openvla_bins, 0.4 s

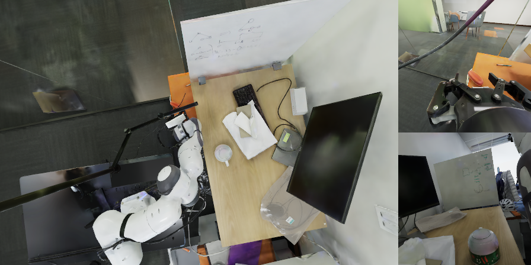R -191 -170 1213, -41 -77 48, 88 -48 -1, 88. Camera 1142, -1 -4 -100

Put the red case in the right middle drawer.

125 122 134 127 127 129 255
